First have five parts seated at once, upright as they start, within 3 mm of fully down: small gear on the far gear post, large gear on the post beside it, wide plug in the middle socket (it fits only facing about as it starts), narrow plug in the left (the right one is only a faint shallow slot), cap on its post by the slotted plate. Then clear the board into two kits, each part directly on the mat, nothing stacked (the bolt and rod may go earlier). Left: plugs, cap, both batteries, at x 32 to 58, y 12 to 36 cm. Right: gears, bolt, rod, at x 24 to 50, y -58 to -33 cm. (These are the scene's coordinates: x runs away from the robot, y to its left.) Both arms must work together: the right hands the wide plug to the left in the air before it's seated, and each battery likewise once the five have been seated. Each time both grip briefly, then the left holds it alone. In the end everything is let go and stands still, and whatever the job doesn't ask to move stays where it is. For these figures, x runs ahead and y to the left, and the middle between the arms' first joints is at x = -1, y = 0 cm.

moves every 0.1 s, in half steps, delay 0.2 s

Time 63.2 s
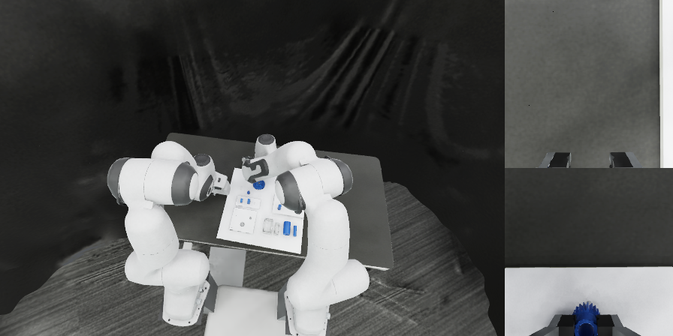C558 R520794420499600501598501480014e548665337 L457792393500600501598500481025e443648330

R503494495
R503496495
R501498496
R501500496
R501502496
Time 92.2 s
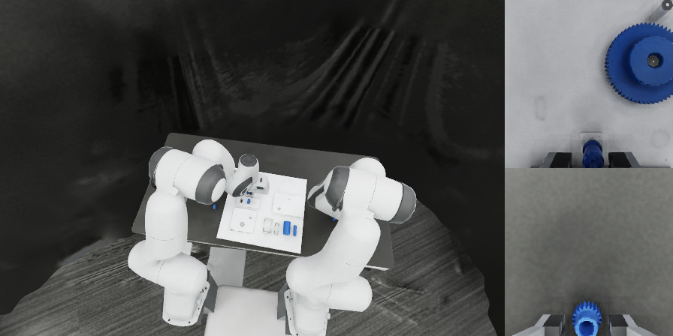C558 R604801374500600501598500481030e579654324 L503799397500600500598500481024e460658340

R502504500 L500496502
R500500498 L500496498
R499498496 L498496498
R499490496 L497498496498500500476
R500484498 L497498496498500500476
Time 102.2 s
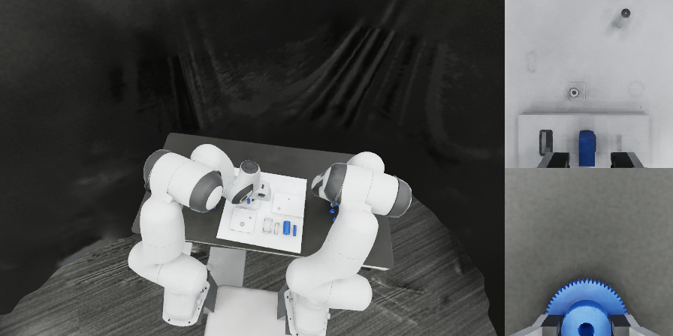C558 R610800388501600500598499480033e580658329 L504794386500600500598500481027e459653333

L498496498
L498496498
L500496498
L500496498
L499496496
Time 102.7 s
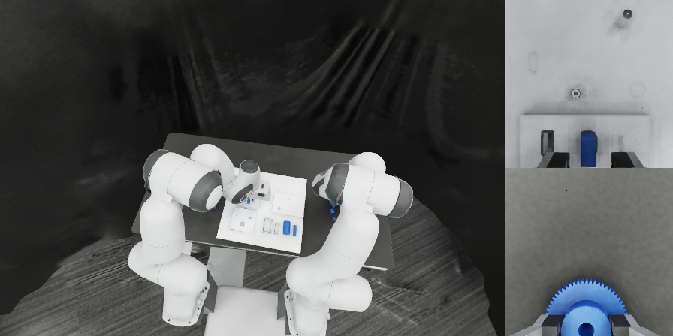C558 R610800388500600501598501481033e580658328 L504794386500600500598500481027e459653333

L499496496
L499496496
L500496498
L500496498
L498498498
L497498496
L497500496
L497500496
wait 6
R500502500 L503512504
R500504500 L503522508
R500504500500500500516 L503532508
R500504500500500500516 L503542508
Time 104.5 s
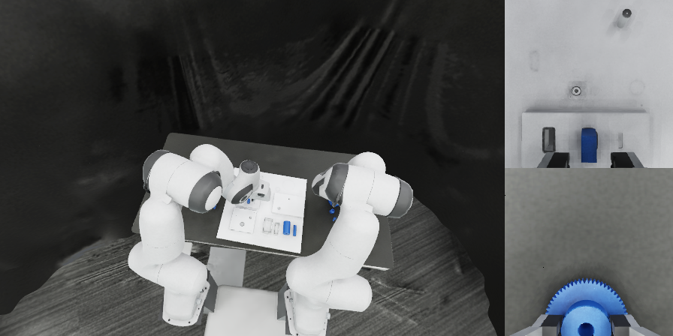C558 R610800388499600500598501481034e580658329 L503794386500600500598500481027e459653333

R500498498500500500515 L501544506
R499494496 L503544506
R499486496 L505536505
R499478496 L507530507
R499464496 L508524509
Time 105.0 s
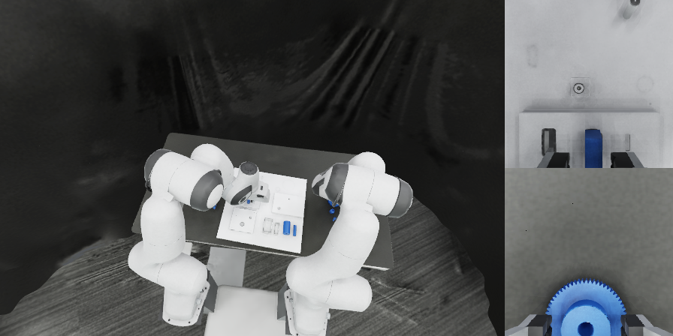C558 R610800388499600500598501481049e580658328 L502797385500600499598500481027e459654335

R499452496 L508520509
R495442493500508502528 L508520509
R490436488498514502528 L508520509
R469440473495528507516 L510520508
R448446461492540510500 L509516506
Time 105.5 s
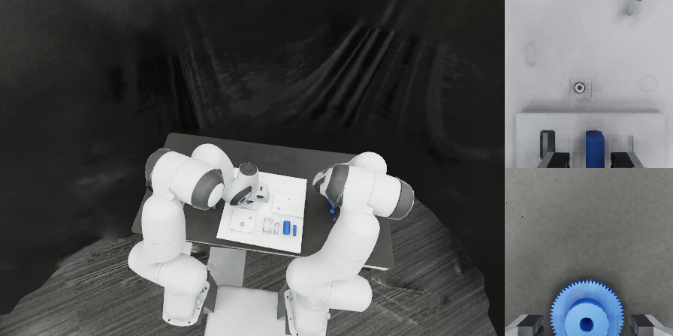C558 R610796389498600499598502479078e579656326 L502798385500600499598500481027e460655336

R431458447490548512500 L509510506502500500473
R422468439490550512500 L507502507502500500473
R421476435490552512500 L503494504502500500489
R421480433490552512500 L498494500500500500489
R419482433490552512500 L498488500500500500489
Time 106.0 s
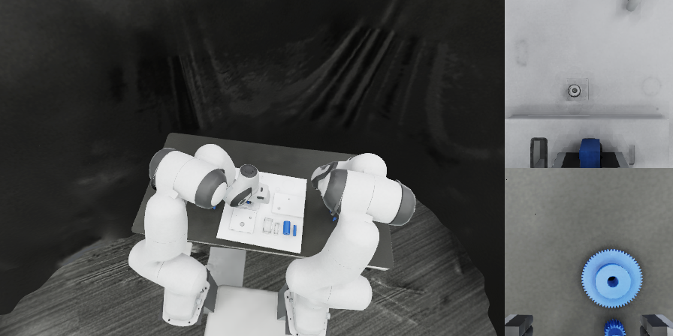C558 R600791383489599495588508453076e575651320 L503800385500600500598500481011e461656337

R419482435490552512500 L498482500
R419482437490552512500 L498472500
R421482437490552512500 L498462500
R421482437490552510500 L498448500
R423482437490552510500 L498436498
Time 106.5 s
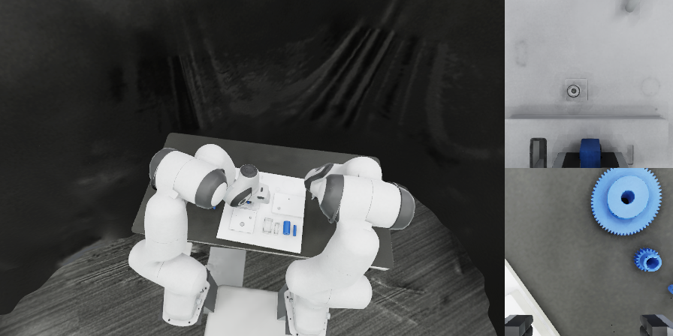C558 R585791375477597493567511427076e572648315 L503800385500600500598500481011e461655336

R423482437490550510500 L475430507
R423480437490550510500 L452428513
R425480436488550510500 L405440527
R425482436488552510500 L363456529
R427482436488552510500 L336474528
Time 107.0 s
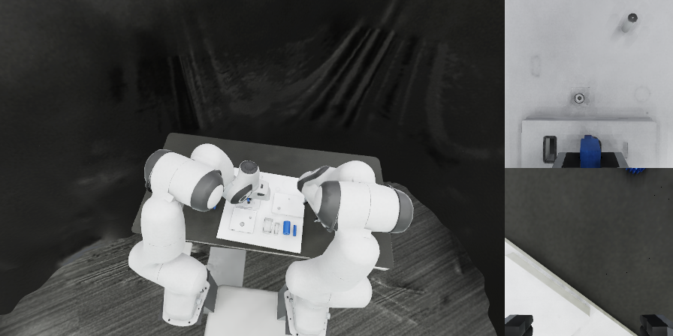C558 R571791366466594495539510409076e568646311 L501793389500600502598500482011e458653334

R427484436490552510500 L328482527
R429486436488550510500 L343500522
R431488435488550510500 L365514518
R443498441489546508500 L412526506
R454506447489542506500 L453538496
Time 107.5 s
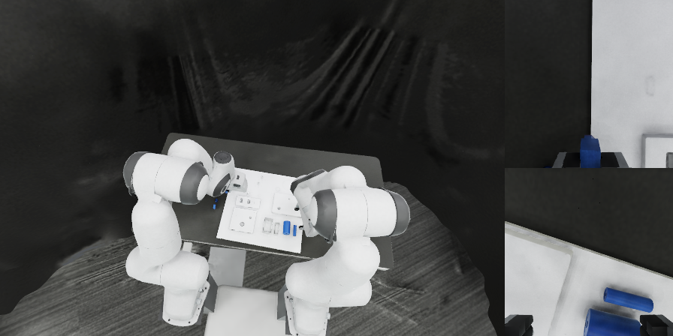C558 R557791358456590502507505400076e564644307 L471793398499600501598501482011e449652335

R474514460492528503500 L484540491
R493520471494518499500 L498536488498506498490
R506516477495508497500 L499522492500506498490
R511516480497502494500 L498508498
R511512482497500494500 L496498503
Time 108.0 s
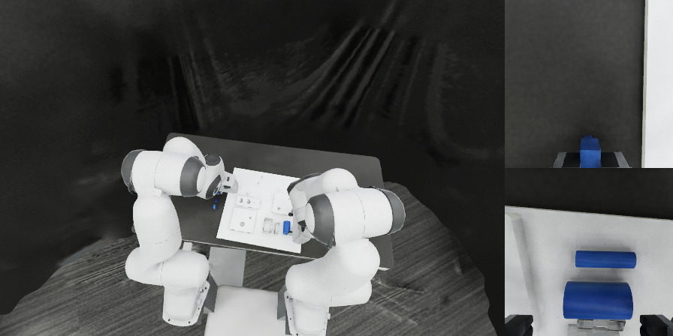C558 R549792353451587507488501401076e562644306 L466800397500600500599500483011e446654340

R511510484497500494500 L496492503
R512508486497500494500 L496492503
R512508486497500494500 L496492503
R510508486497500494500 L496492501
R508506488 L496492501
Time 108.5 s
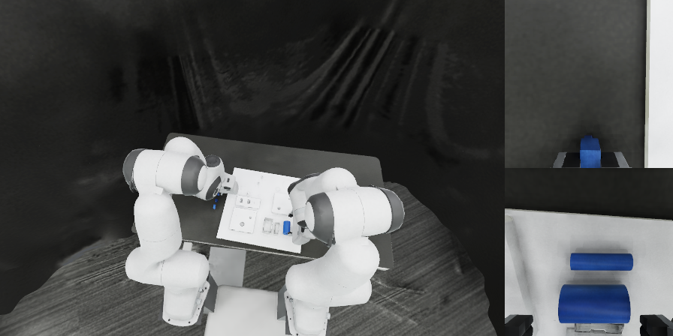C558 R550793353452587507487501401076e562644307 L466801398500600500598500482011e447655341

R504504491 L496494499
L498494498
L498494498
L498494498
L498494498
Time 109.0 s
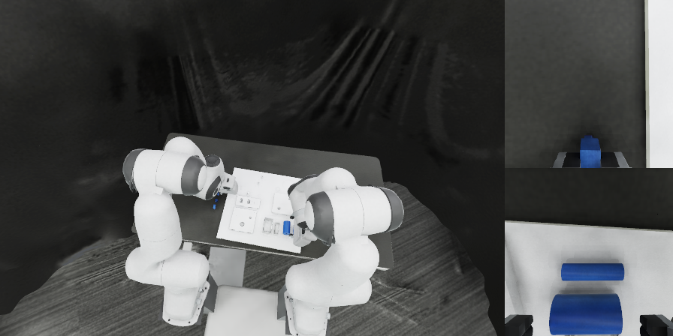C558 R551794351454588506487500401076e562644307 L466801398500600501598500480011e446655341

L497496496
L497498494
L497498494
L497500492
L497500492
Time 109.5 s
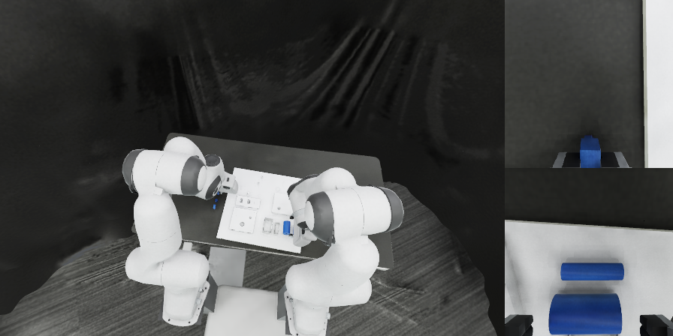C558 R551794351454588506487500401076e562644307 L465800398500600501598500481011e446655340

L499500494
L499498494
L501498496
hold
hold
hold
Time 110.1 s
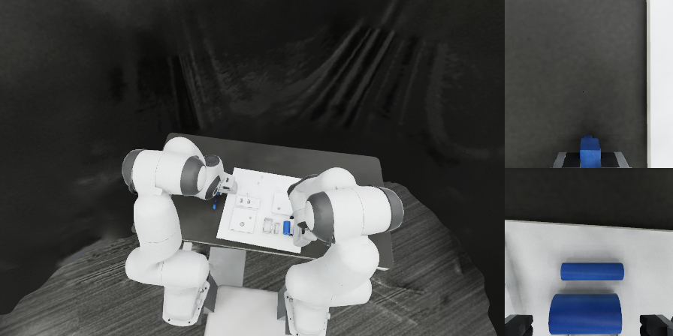C558 R551794351454588506487500401076e562644307 L465800398500600501598500481011e446654340

hold
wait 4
R499508506
R496520511
R496528511
R496538511
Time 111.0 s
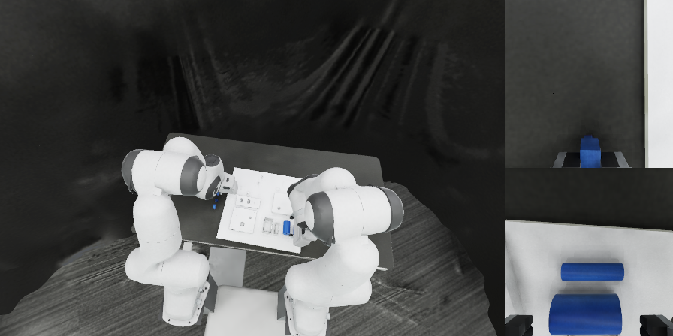C558 R551794351454588506488500401076e562645309 L465800397500600501598500481011e446654340

R497540507
R497536505
R497528505
R497520507
R497514509
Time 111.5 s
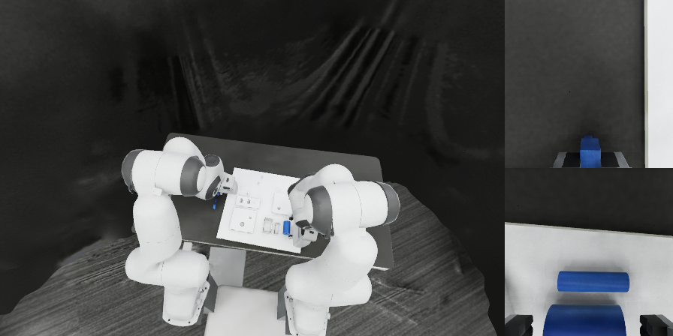C558 R551798351454589505489500401076e562646313 L465800397500600501598500481011e446654340

R499510508
R499510508
R499510508
R499510508
R499508506
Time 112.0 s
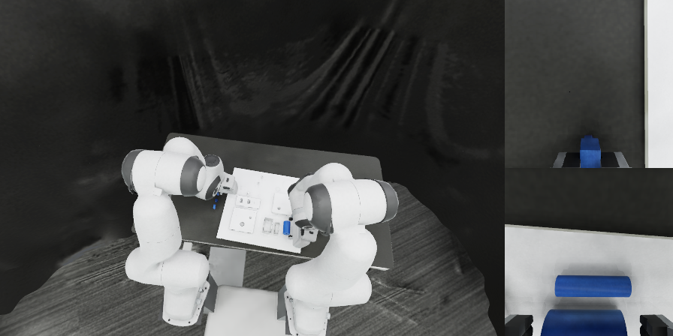C558 R550799352454588506488500401076e562647314 L465800397500600501598500481011e446654340

R498506502500500500470
R500502500500500500470
R500496498500500500485 L500504502
R501492496500500500489 L500506502
R501484496500500500489 L500506502500500500515
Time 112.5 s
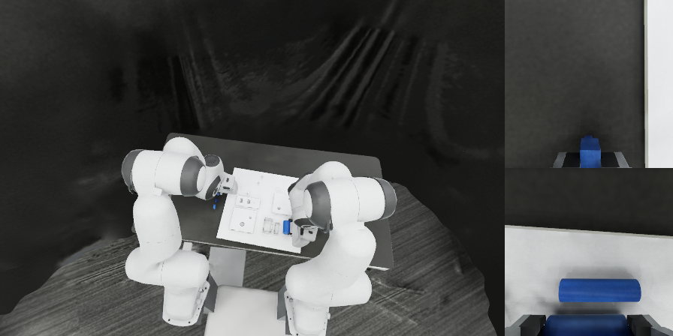C558 R550800352454588506488500401058e562648316 L465800397500600501598500481011e446654340

R501476496500500500489 L500506502500500500515
R501462496 L500502500500500500514
R501448496 L500500498
R498440498500492502490 L500494498
R494434499499486504490 L500486498
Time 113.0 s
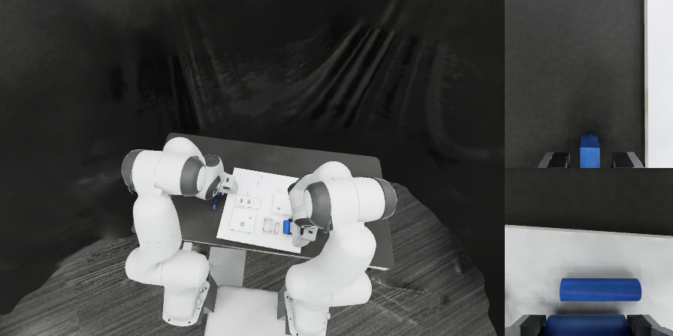C558 R550798353454589505488500401058e562647314 L465800397500600501598500481024e446654340

R480436512498474511490 L500476498
R472442525495466515490 L500468498
R466452539495460517490 L498456498
R465464551493458518490 L497446496
R464474557491456516490 L514444489504508499540
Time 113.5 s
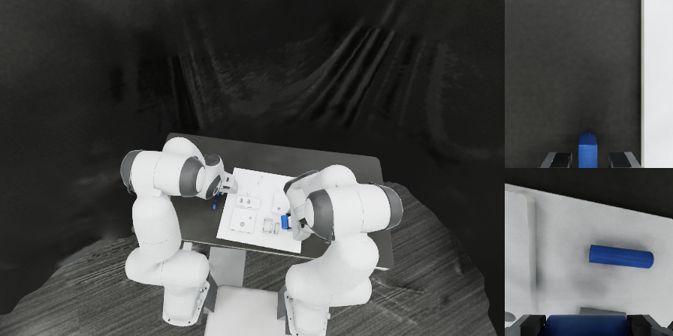C558 R545790359448585495509499400058e562645310 L466797398500600500598500481024e446652337

R464484557488454514490 L531444482509514496540
R464492559488454514490 L570454469517524493537
R466498559486454515490 L598464458523530490516
R466498559486454513490 L619470452526536487505
R468498559486452513490 L631476448528540487500
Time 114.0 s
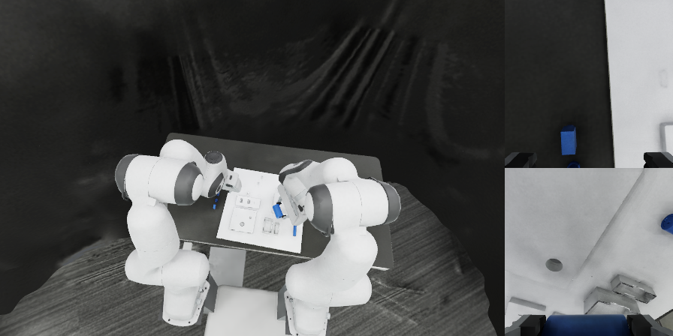C558 R538787370444580480535500406058e563648315 L474789396504600505596498472076e447649331

R466496561488450512490 L637476449530542486500
R466494561488448512490 L637476451530542486500
R468494557490450510490 L635474451530538486500
R469494552489454508490 L634476453530536484500
R480494536491462506490 L616480458526532487500
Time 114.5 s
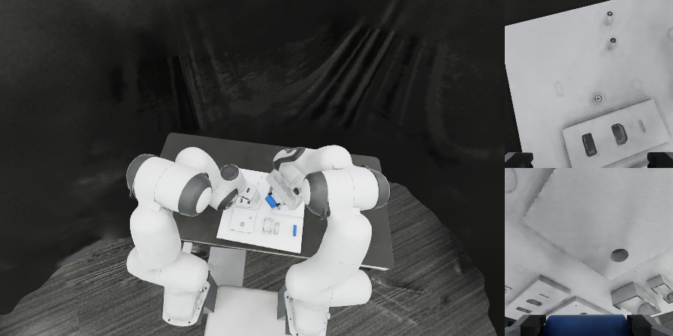C558 R529786384445572458562502421058e564656329 L502785386517596521583498445076e456648326

R488494525492470501490 L601486463520526488500
R501492508494480499490 L571494475515518491500
R508490499495486495490 L548502487511512492500
R513486492497490494490 L526506497507506495500
R514484489497490492490 L513508504506502497500
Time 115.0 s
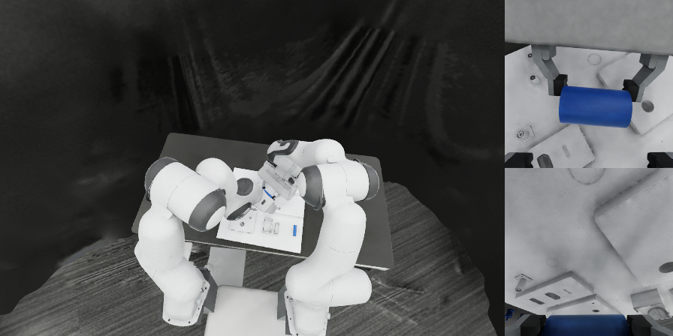C558 R525787389447569451570504429058e563661336 L518781380526593528574499433076e463648322

R514482487497490492490 L509508506
R514482487497492492490 L509508506
R510482490497494492490 L511508504
R509484492497498494490 L511508504
R507486495 L509508504
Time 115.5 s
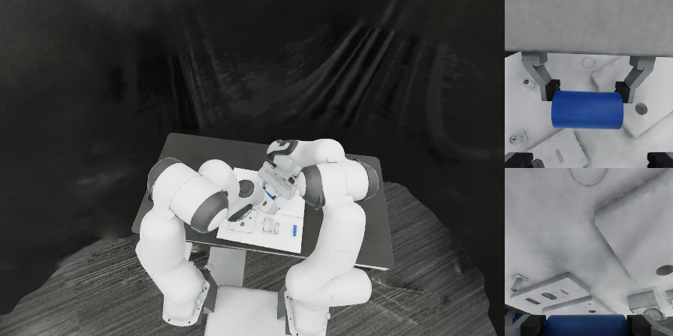C558 R526787389450569448573502432058e563662336 L519781380527592529574500432076e465649321

R506490497 L507506505
R504496497 L505504505
R501500496 L505500505
R499502494 L503498504
R499504494
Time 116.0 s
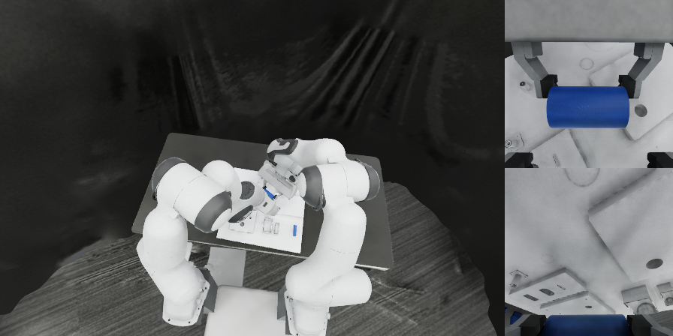C558 R527785389451570448573501432058e563661335 L519783380527592530573500432076e467650322

R499502496
hold
hold
hold
hold
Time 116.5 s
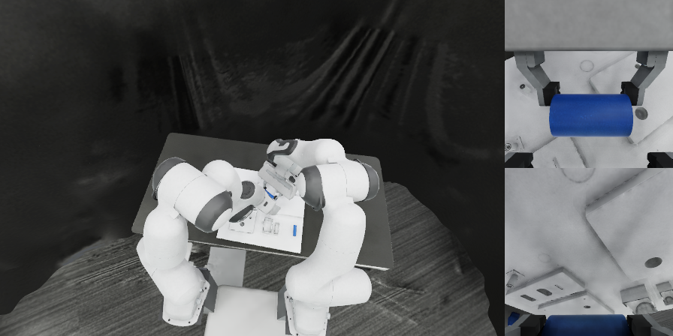C558 R527785388451569447573500432058e563661335 L520783380528591530573500432076e467650322

L505504505
L512508512
L517512517
L520516521
L519516517
L517516513
L512512508
L509508503
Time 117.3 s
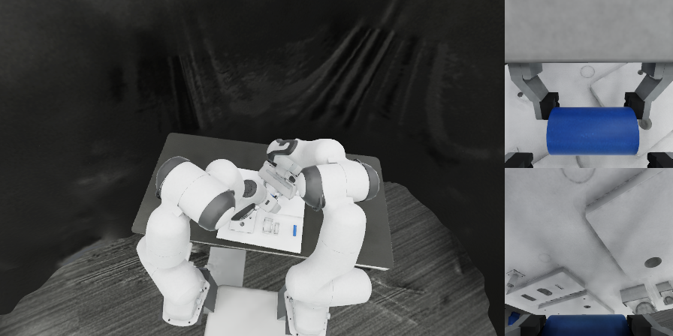C558 R527785388451569448573500432058e563661335 L522784383528591531573501432076e469651324

L506504501
L504502499
L504502499
L504502499
hold
hold
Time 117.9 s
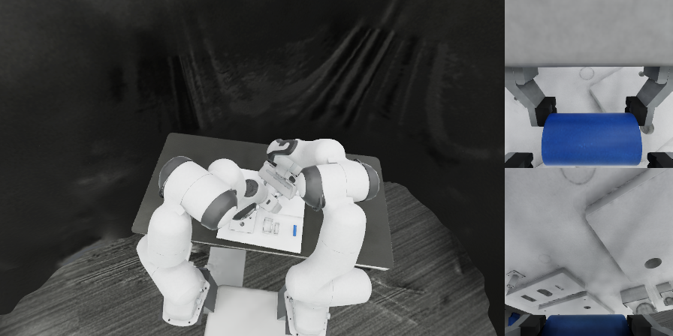C558 R527785388451570448573500432058e563661335 L523784383528591530573501431076e470652325

L498502502498498500470
L498502502498498500470
L498502500498498500486
L500502500498498500489
L500500500498498500489
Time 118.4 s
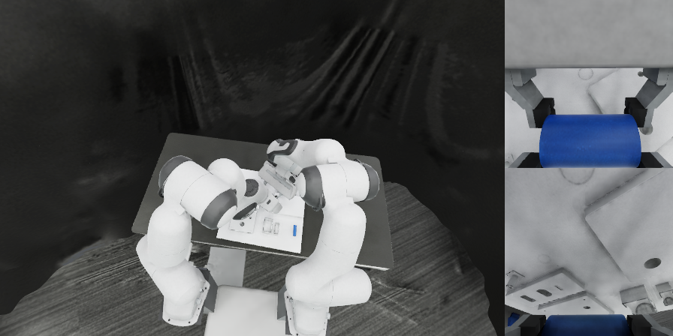C558 R527785388451570448573500432058e563661335 L523785383528591530573500431057e470652325

L498500502498498500489
L498500502
hold
hold
hold
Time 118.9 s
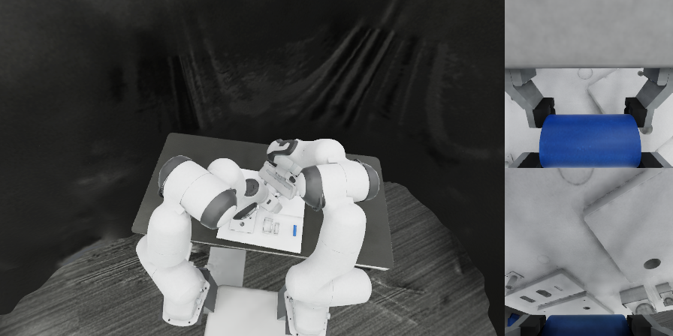C558 R527786388451570448573500431058e563661335 L523785383527592529573500432057e469652325

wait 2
R498498500500500500520
R498498500500500500520
R498498500500500500517
hold
R502504498 L503498495
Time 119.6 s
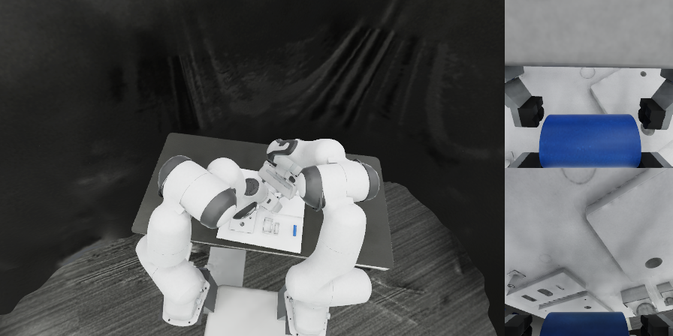C558 R527785388451570448573501432077e563660335 L523785384527592529575500433057e469652325

R504506497 L503498495
R504506497 L503498495
R504506497 L502498498
R504506497 L494498491
R502504500 L489496484
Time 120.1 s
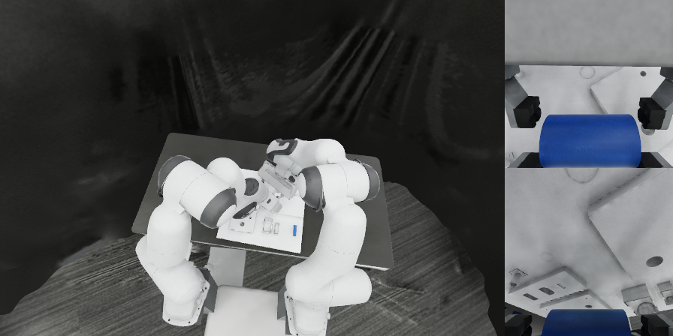C558 R527785388451570448573501432077e563660334 L523785384527592529574500432057e469652325

R507498505 L479496473
R510492510 L469494463
R515484516 L447492463498494500490
R520476521 L427488467496488501490
R533474504498490500500 L393484483490476502490
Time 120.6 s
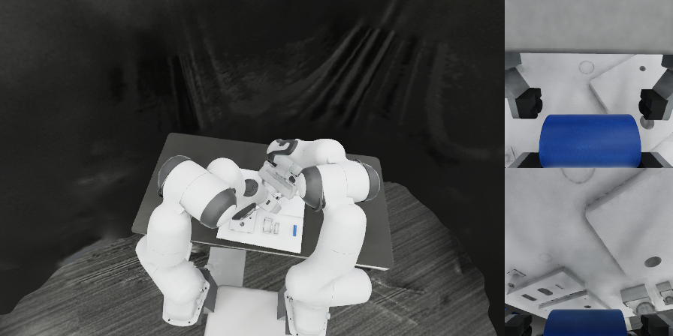C558 R527785388451570448573500431077e563660334 L521786382526592528574500432057e468652325

R548476485498480500500 L367482498488468502490
R569490443500464500500 L345484510485464505490
R581504410502452500500 L336486516481462508490
R590516382502446500460 L338486515481460508490
R591518365502442498460 L342486515481460508490
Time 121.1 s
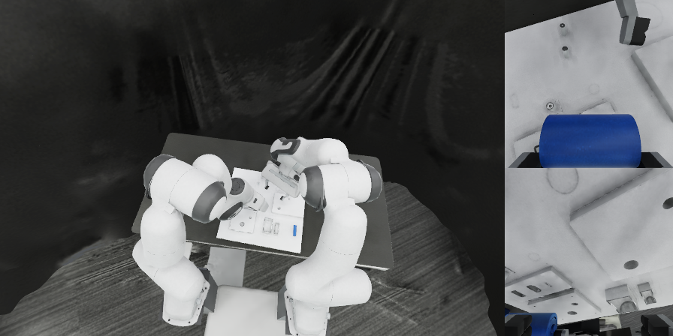C558 R535784384457569442580501440077e564659333 L500788383519595524585497447057e458649327

R593518361502442498471 L344488512481460508490
R591518363504442497492 L345492510481460508490
R580522382506448499508 L343494508479462510490
R571528398506452499500 L339498509479462510490
R549528436506466499500 L347502510479464510490
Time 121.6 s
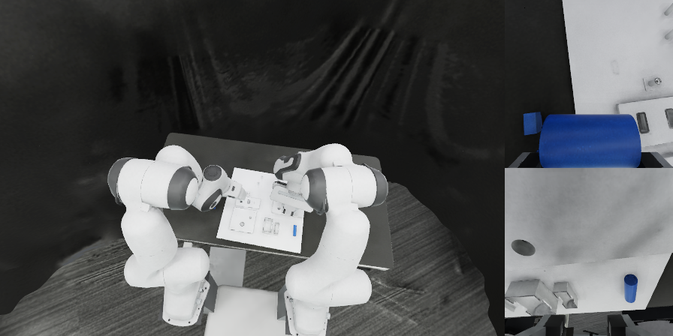C558 R550790360479568430596500471029e565656329 L471788390510598515596494473057e441647328

R532528466504476499500 L356506512481464509490
R518516489504484499500 L381522516481468509490
R514510501504488499500 L401538516483470507490
R513506504504490499500 L441550509487478504490
R511506504504490497500 L476556504488486502490
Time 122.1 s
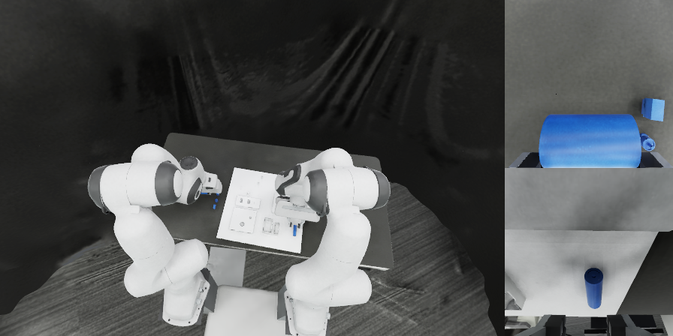C558 R555794351487569429598501483029e565655327 L443790393501600505600499497057e433647328

R511506504502492498500 L502554502492494499490
R511506502502492498500 L513546502494498499490
R509504503502494500500 L511530504
R507504503 L507518503
R502504502 L503508504
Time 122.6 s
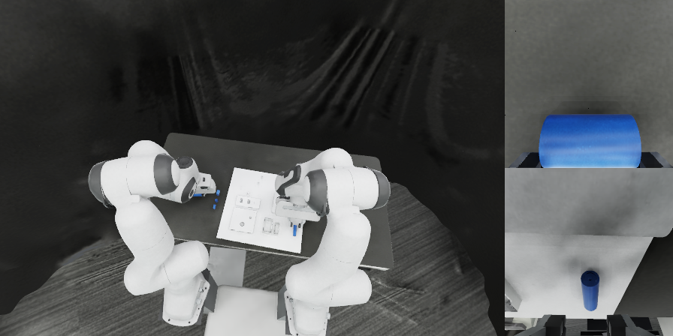C558 R556794351489570429599501486029e565655327 L440798393501600499600499503057e430651334

L502504502
L502504502
L502504502
L504504501
L504504499
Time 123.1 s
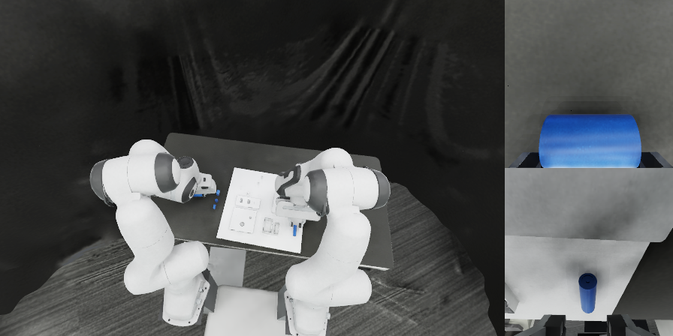C558 R557795351490570429599501487029e565655328 L440798393501600499600499503057e430652336

L502504500
hold
hold
hold
hold
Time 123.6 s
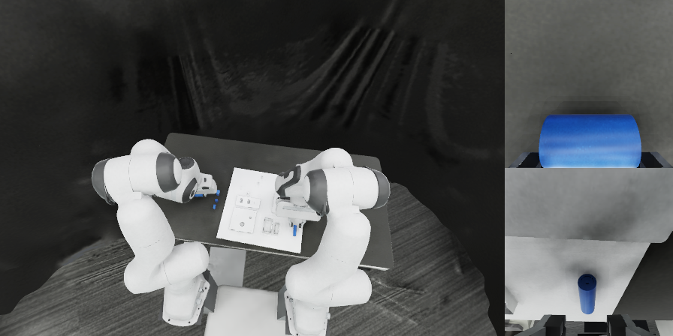C558 R557795351490570429599501487029e565655328 L440799393501600500600499503057e430652336

hold
R501510504
R499520508
R499530508
R499534506
R500530502
R500524500
R500514502 L500502500
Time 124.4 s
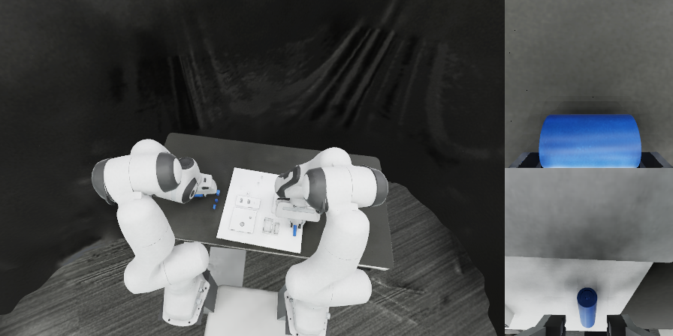C558 R557799351490570430599501486029e565657330 L440799393501600500600499503057e430652337

R501506504 L500504500
R499500506 L500504498500500500520
R499500506 L500504500500500500520
R499500504 L500504500500498500516
R501500504
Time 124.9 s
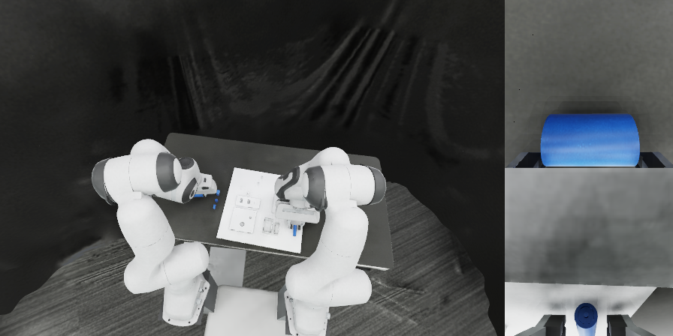C558 R557801351490570429599501486029e565658332 L440799393501600500600499503077e430652337

hold
hold
hold
hold
L502496498
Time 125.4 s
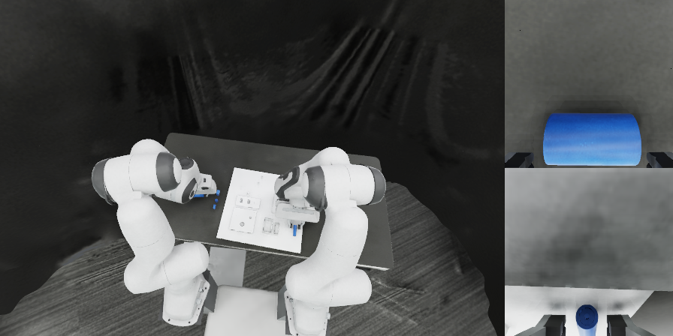C558 R557801352490570429599501487029e565658332 L440799393501600500600499504075e430653337

L501492496
L499486496
L499480496
R500498498500500498477 L499470496
R500498498500500498477 L499460496
R499494496500500498490 L497446494
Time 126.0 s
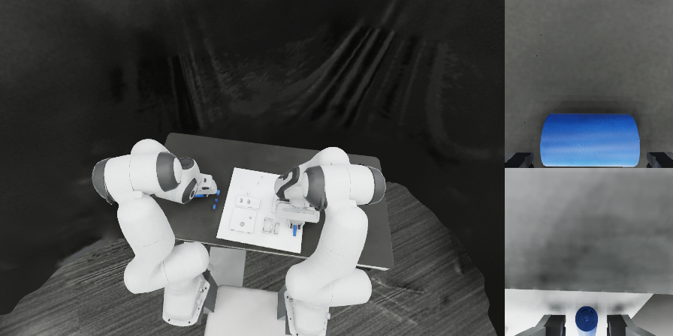C558 R557801352490570429599501487015e565659333 L441799394501600500600499504075e430652336

R499492494500500498493 L492436491
R499482496500500498493 L509434484502508500500
R499474496500500498493 L526436477506516499500
R493458505500508498490 L564448462510528498500
R486442515502516500490 L593462453514534497500
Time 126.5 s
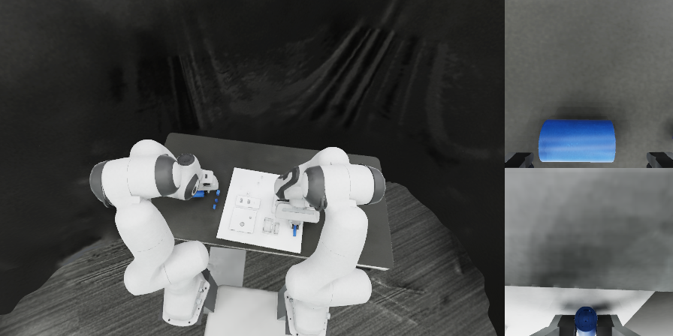C558 R557801351490569428599501487014e565658332 L444792396503600503600497503075e432650332

R462436546504530499490 L615470449518538497460
R436434571504544499490 L625476449520542496460
R413442593504552499490 L629478450520542496472
R399454606502556500490 L628478454522542498493
R392464609500556502490 L627478459522540498509
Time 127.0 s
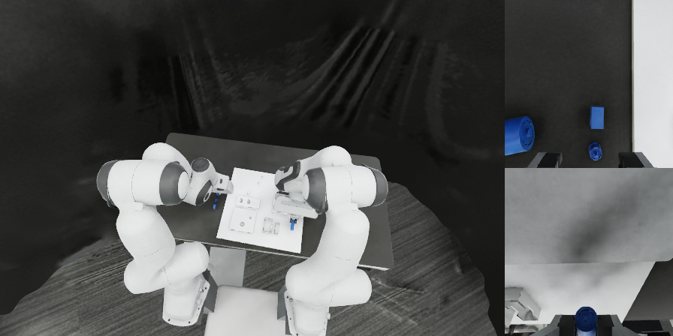C558 R551793360480570431596500472014e564657330 L468789391509599512597494478021e439648329

R390472611498558502490 L625480463522540496500
R397482606496554503490 L628480465522538496500
R407488602496552503490 L628482468521538494500
R427492578496542503490 L631484472521540494500
R444494559496532503490 L636488475521540494500
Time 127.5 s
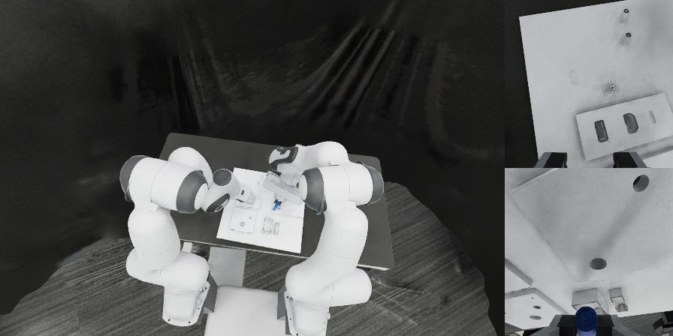C558 R533786380460571442582500443014e563658332 L494786385517596523588495453030e452648327

R464496537498522502490 L617494485517532495500
R475496521498516502490 L596500493516528497500
R482496513501512504490 L564502503514522499500
R483496509501510504490 L538502509510516500500
R485496509501510504490 L516502511508510501500
